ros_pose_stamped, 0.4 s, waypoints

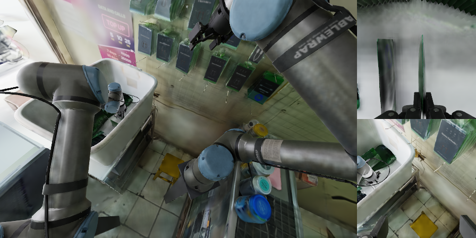R 370 -353 435, 48 3 -88, 2 -100 -2, 88. L 640 -12 -258, -1 0 -100, 69 -73 -1, 9. Camera -59 -40 663, 49 -36 -80, -37 -91 19
right_pose: {position: {x: 0.3695, y: -0.3528, z: 0.4353}, orientation: {x: -0.969, y: -0.010, z: -0.247, w: 0.011}}
right_gripper: {position: 0.0876}
left_pose: {position: {x: 0.6400, y: -0.0117, z: -0.2578}, orientation: {x: -0.929, y: -0.369, z: 0.004, w: 0.002}}
left_gripper: {position: 0.0085}

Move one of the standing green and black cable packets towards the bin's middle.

left_pose: {position: {x: 0.6397, y: -0.0127, z: -0.2725}, orientation: {x: -0.929, y: -0.370, z: 0.004, w: 0.002}}
left_gripper: {position: 0.0004}
